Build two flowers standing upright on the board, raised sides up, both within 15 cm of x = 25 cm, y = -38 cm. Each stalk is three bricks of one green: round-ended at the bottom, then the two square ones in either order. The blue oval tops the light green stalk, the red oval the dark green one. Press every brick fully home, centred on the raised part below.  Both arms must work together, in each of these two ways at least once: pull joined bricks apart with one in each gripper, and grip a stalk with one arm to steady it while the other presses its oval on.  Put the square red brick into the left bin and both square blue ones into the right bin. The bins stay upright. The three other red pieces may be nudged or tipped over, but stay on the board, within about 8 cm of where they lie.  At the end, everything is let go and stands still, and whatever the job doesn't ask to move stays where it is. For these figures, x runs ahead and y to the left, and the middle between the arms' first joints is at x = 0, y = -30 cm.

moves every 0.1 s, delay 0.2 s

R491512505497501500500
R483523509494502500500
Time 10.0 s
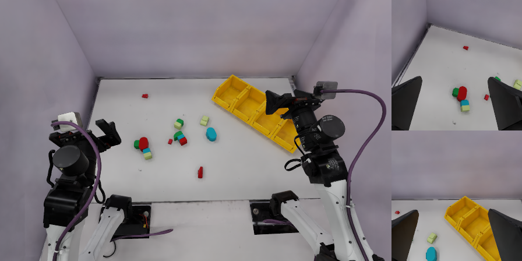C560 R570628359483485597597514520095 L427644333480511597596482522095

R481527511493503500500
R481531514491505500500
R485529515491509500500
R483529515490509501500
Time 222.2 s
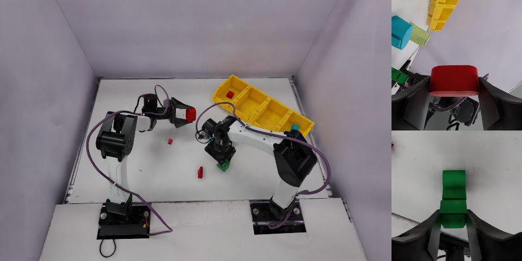C560 R535724336498600501569501573031 L500704387595520522504418557063

R504503500
R504503499
R504503500
R503503499
R502503499
R502503499
R502503499
R502503499
R502503499
R502503499
R502503499
R502503499
R502503499
R502503499
R505503499
R508503499501501500490
R507503499
R507504498
R505503499
R501501501
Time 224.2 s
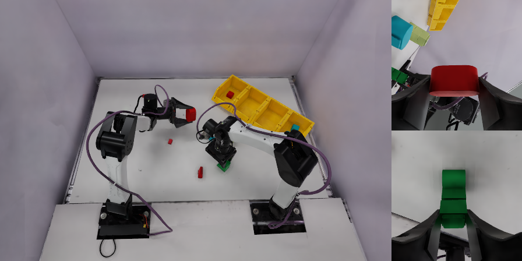C560 R536725335498600500569501572031 L500704387595520522504418557063

R500503501
R498505501
R497507501
R497510502
R498510502
R498510503
R498510502
R498510502
R498510503
R498510503
R498510503
R498510503
R498510503
R498510503
R498510503
R498510503
R498510503
R499505501501500500490
R499500500500500500490
R499500500500500500518
R499500500500500500518
R499500500500500500517
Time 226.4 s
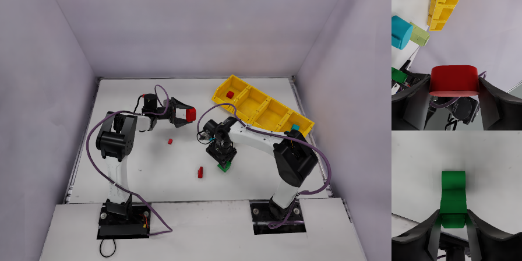C560 R536725335498600500569501572031 L500704387595520522504418557063

R499498501
R498496502
R498496502
R498496502
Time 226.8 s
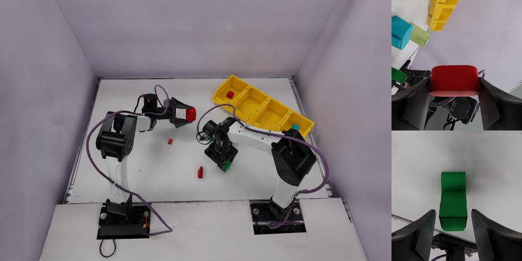C560 R536726334500600499569501572048 L500704387595520522504418557063

R498481501
R498466501502501503500
R492451509507504509500
R488442516512507515500
R485448522514509518500
R482457525514511519500
R480469528513511519507
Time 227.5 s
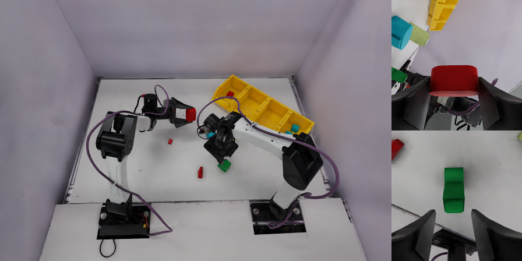C560 R533714338491599507571501570048 L500704387595520522504418557063

R475474531514511521507
R472475534516511523505
R470474536518511525500
R471476536518511525500
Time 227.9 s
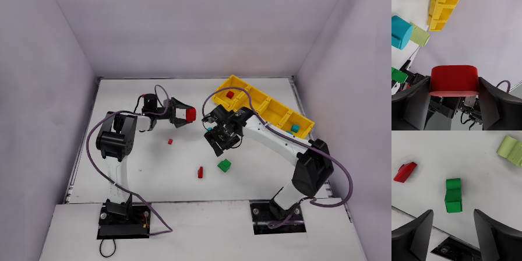C560 R529706344478596519577505563055 L500704387595520522504418557063

R471478536518511525500
R470478538519511525500
R469477540519511525500
R467475542520512526500
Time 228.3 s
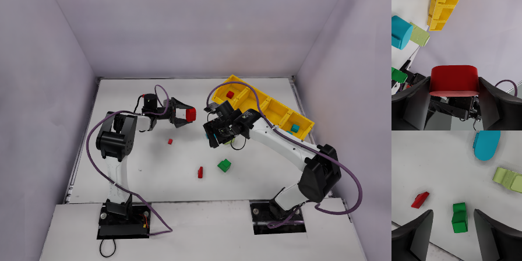C560 R523702352463586536582513556055 L500704387595520522504418557063

R467473545521512526500
R467475547521512526500
R469475546521511524500
R472477544519510521500
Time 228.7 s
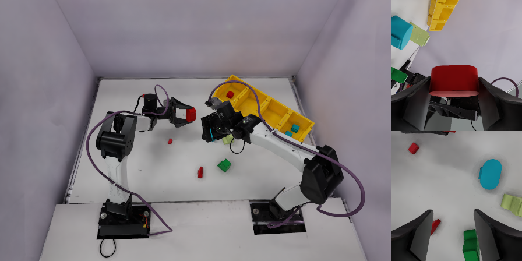C560 R515700360451572549584522550055 L500704387595520522504418557063

R476484539515509516500
R480491533511507512500
R485495527509506509500
R488495523508505507500
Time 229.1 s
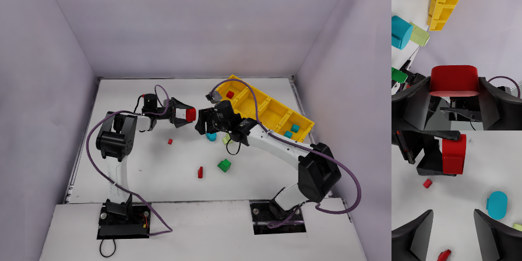C560 R508696370445556562583530547055 L500704387595520522504418557063

R490495521507504506500
R492496519507503505500
R492497518506503505500
R492496518506503505500
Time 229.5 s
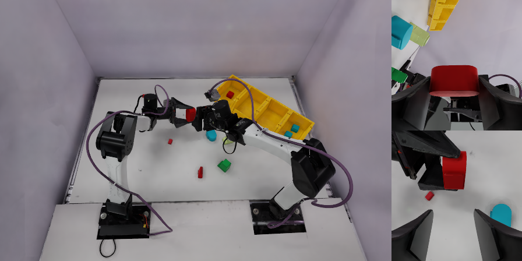C560 R505697374444552565583532545055 L500704387595520522504418557063

R492496516506503505500
R494495514506503504500
R496493512506503503500
R498493511505503503500
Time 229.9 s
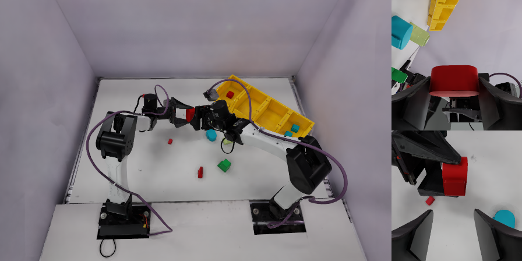C560 R504698376444550566583534545055 L500704387595520522504418557063

R499494510504503502500
R498494509504502502500
R498495508504502502500
R498496506503501502500
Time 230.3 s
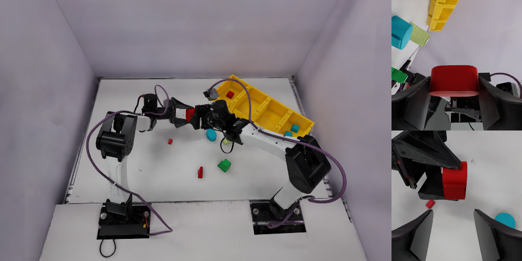C560 R503698377444548568583534545055 L500704387595520522504418557063

R499497504
hold
hold
R500502499
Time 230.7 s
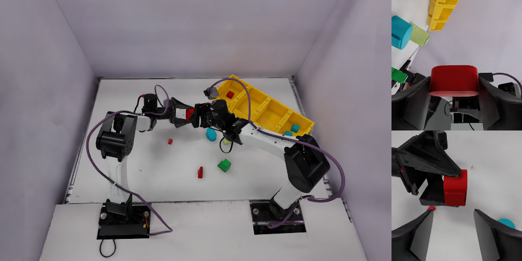C560 R502696379444544570583534545055 L500704387595520522504418557063

R501502499
R501502499
R501502498
R500502498
R500502498
R501502499
R501502499
R496506506498501498500
R492510511497502498500
R491510513497502498500
R491504516
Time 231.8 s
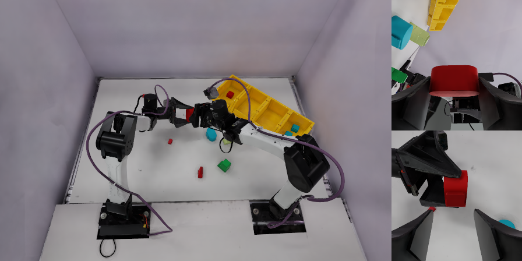C560 R502698380444545569583534545055 L500704387595520522504418557063

R492496515
R491492515502502501500
R491492514503502501500
R493492512503502501500
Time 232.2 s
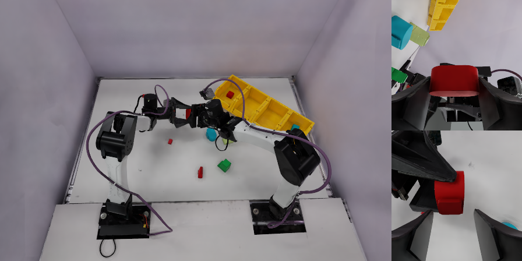C560 R500703382446549568584533543055 L500704387595520522504418557063

R494492512503502502500
R493491513503501502500
R491489514503501503500
R491487513503501503500
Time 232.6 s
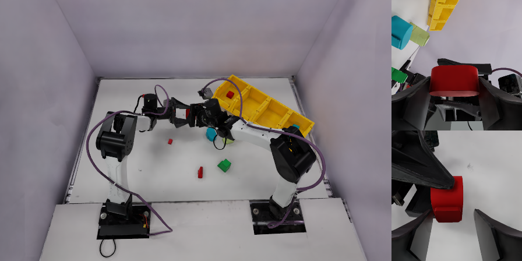C560 R499705384447551568585532542055 L500704387595520522504418557063

R493486510504501503500
R494485508504501503500
R495485508504501503500
R495486508503501503500
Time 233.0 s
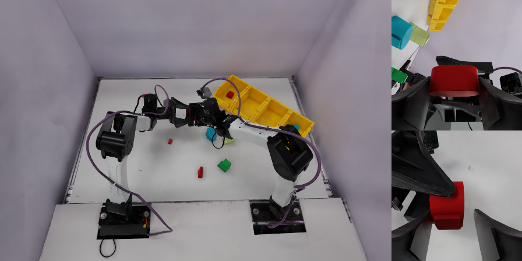C560 R498706385447551568585532542055 L500704387595520522504418557063

R496486508503501503500
R496487507503501503500
R497491504
R499496502
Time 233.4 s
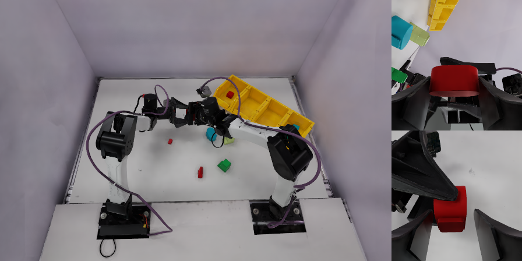C560 R497704386446549569584533542055 L500704387595520522504418557063

hold
hold
hold
hold
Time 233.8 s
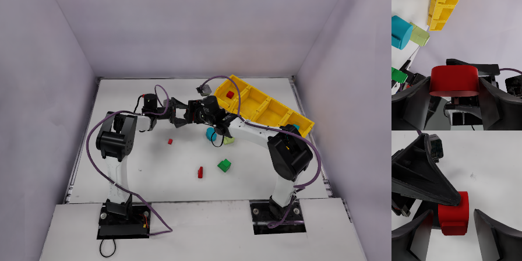C560 R497702387446547570584534542055 L500704387595520522504418557063

R500500500500500500460
R500500500500500500460
R500500500500500500460
R499500499500499500470
R499500499500499500470
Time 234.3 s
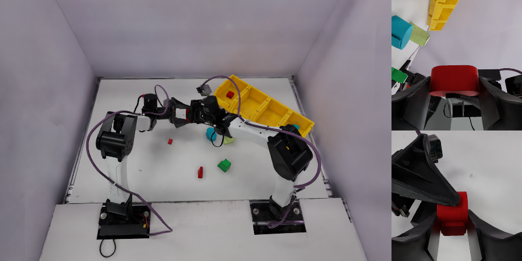C560 R497702387447547570585533542031 L500704387595520522504418557063

R499500499500499500470
L500500500500500500520
L500500500500500500520
L500500500500500500519
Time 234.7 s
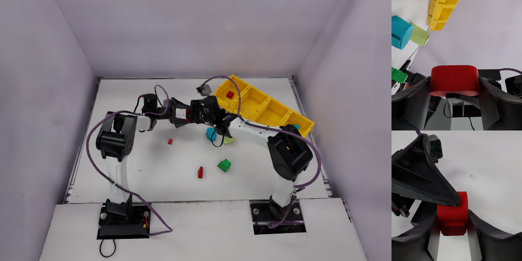C560 R497702387447547570585533542031 L500704387595520522504418557063

hold
hold
hold
hold
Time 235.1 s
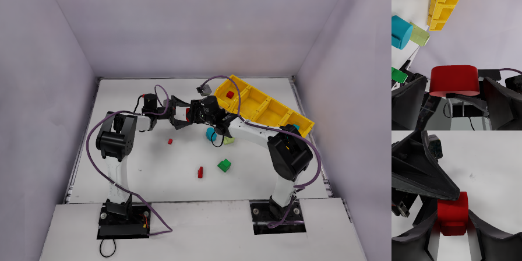C560 R497702387447547570585533542031 L500704387595520522504418557082

R508493489 L491499498
R516486479 L483497496
R516486478 L483497495
R523482470497498496490 L480497493
R525483466494496492490 L480498490
R529492462491494488490 L482500488500503500500
R532499456487491483490 L486502489499503500500
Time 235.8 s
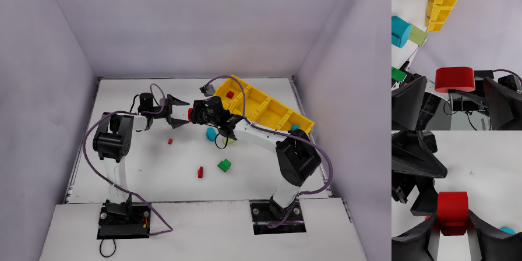C560 R500697383446547570584533542031 L495702387595520525502417556082

R535504453485489479490 L492502491500503500500
R535507451483487476490 L496503491499504500500
R536507451483487475490 L498503491499503500500
R537508451482486475490 L498502492499503500500
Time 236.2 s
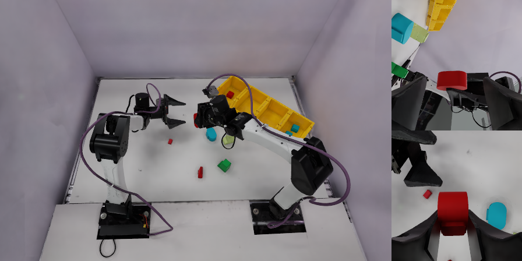C560 R507695373448559562585527545031 L492702387595520525502417556082

R537509450481486475490 L498502493
R538510450481486475490 L498501494
R538511450481486475490 L498501495
R539515450480486474490 L498501497
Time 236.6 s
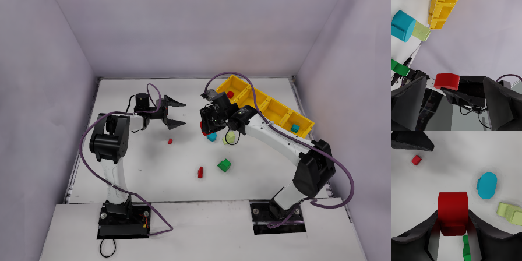C560 R514695364455576547584517551031 L492702386595520523504417556082

R539517448479485473490
R538521446478485473490
R539523444478484473490
R539526446479485474490
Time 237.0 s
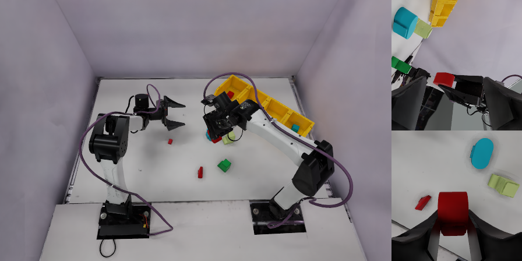C560 R522696354467589532581509558031 L491703384595520522504418557082

R537526452482487476490
R533527457484489479490
R528523465487491483490
R524524473489493485490
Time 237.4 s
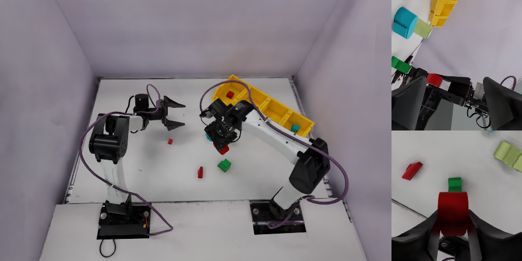C560 R529701343480597516575504566032 L491703384595520522504418557082

R520523481492495488490
R518524483493496489490
R516523484493496490490
R514519487495496491490
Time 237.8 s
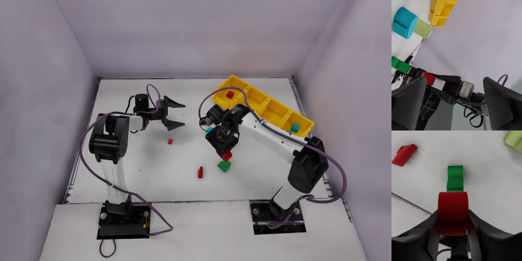C560 R532706339487599508572503569032 L491703384595520522504418557082

R513518488495496491490
R513517487495496492490
R513517487495496492490
R513516487496496492490
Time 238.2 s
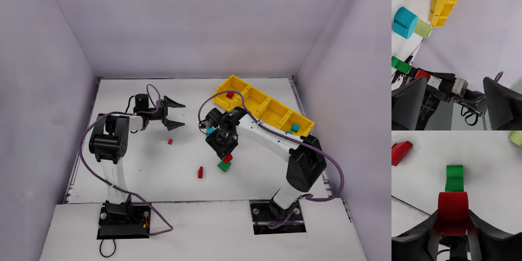C560 R533710338489599506571503570032 L491703384595520522504418556082

R513513487496497492490
R513511487496497492490
R513509487496497492490
R514508487496497492490
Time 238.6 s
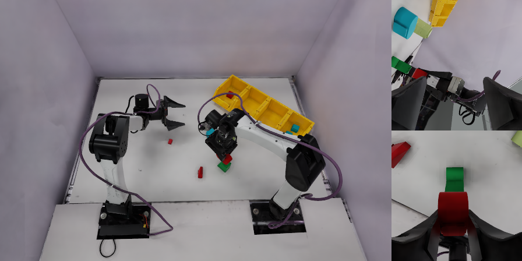C560 R533712338490599506571503571032 L491703384595520522504418556082

R514508487495497492490
R514508487495497492490
R514507488495498493490
R511504490496499494490
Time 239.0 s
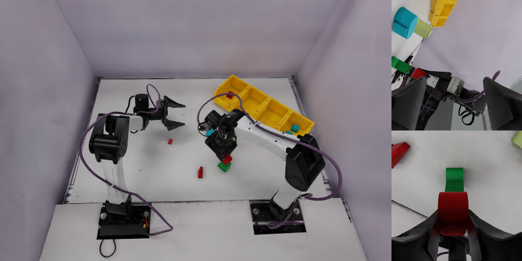C560 R533713338491599506570502571032 L491703384595520522504418556082

R508501493498499496490
R504499497
hold
hold
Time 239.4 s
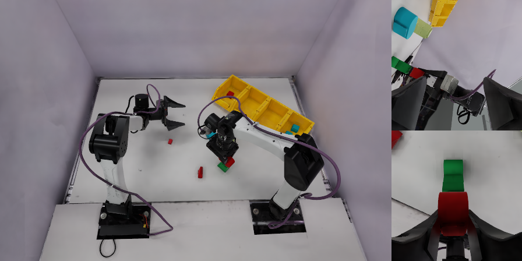C560 R536715335496600503569501572032 L491703384595520522504418556082

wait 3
R499499500
R500499499
R500501499499500500490
R500502499
R500503499
R500504499498500499490
R500505498
R500506499498500498490
R500506499
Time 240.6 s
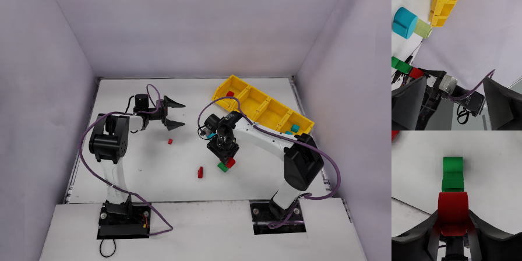C560 R536715335497600502569500573032 L491702384595520522504417556082

R500506499498500498490
R500505499
R500504499
R499502499
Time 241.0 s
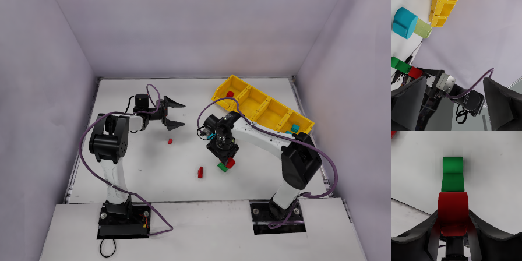C560 R536716335499600501569500573032 L491702384595520522504417556082

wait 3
R498501501502500502490
R496501502504499505490
R496502502504499505490
R497501502504499504490
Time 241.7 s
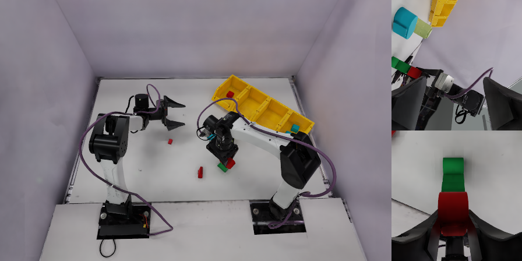C560 R536717335499600500569500573032 L491702384595520522504417556082

R497499502503499504490
R498500501502499503490
R498502501502499503490
R499504500502499503490
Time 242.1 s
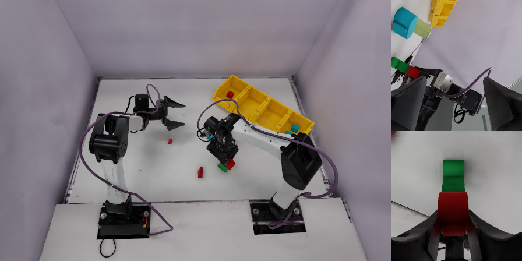C560 R537718334498600501569500573032 L491702384595520522504417556082

R499505500502499503490
R499507500
R499507500
R499507501
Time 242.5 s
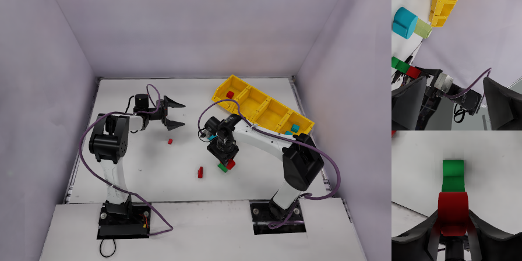C560 R537718334497600502569500573032 L491702384595520522504417556082

R499507501
R499507501
R499507501
R499507501
R499507501
R499507501
R499507501
R499507501
R499507501
R499507501
R499507501
R499503500500500501490
R499500500
R499500500500500500518
R499500500500500500518
R499500500500500500517
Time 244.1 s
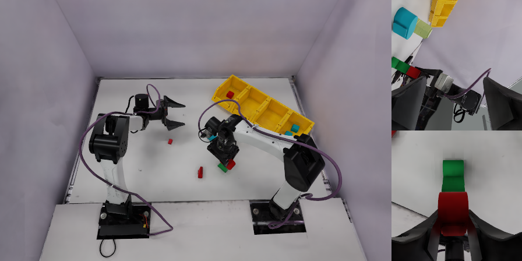C560 R537718334497600503568500573032 L491702384595520522504417556082

hold
R499500502
R499500502
hold
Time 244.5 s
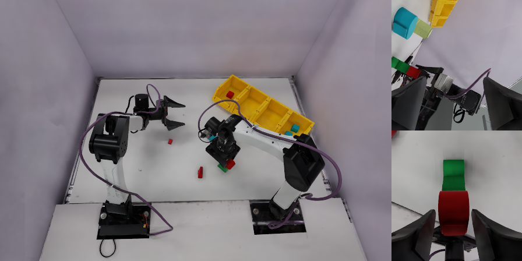C560 R537718334497600503568500573048 L491702384595520522504417556082

R499486501 L506501497506505503500
R500472501 L512503494511509507500
R504458502502503502500 L514503493515512509500
R509450501503505503500 L515502494517513510500
R515452498504506503500 L515504491516513509500
R527454499506510504500 L514508489514513510500
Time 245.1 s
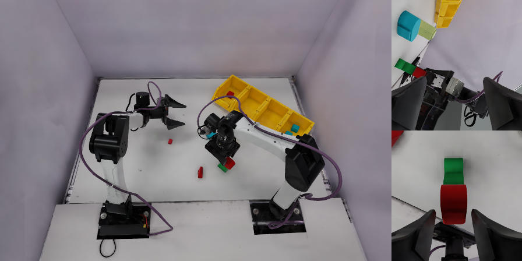C560 R536712335496600504568500573048 L492702385595523519511414549082

R536458502508514505500 L513509489514513510500
R539465503508516505500 L511509491513512510500
R541470503509517506500 L512511490514513510500
R543476501509517506500 L512514490514514511500
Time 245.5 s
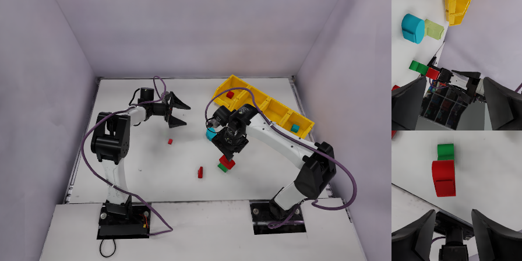C560 R542700336492599509573499568048 L495702383595529513523409534082

R538483500507515505500 L510515490511513510500
R539483501508514506500 L510516491511513511500
R539484502508513506500 L509517490511513511500
R538486502508512506500 L509516491510512510500
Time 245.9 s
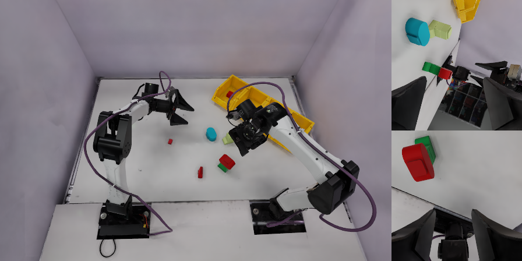C560 R554693337489597520584498555048 L498701382593536509534408517082

R539484502508510506500 L511515490512514511500
R538484502507508506500 L511516489514515512500
R526488500504504505500 L509515491511513510500
R514493499502501504500 L509515490512514511500
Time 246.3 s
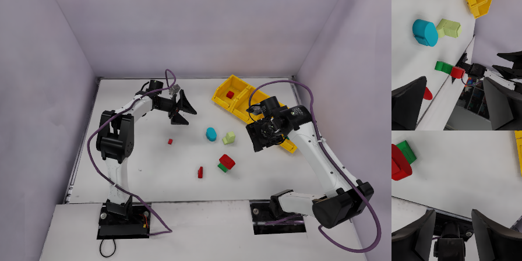C560 R567688339489595530591497541048 L500702381590544505544410502082

R500496498502497503500 L508516491513514512500
R496496499502496503500 L510516491516516513500
R496496499502498503500 L511515490517518514500
R497496499502498503500 L511516490518518515500
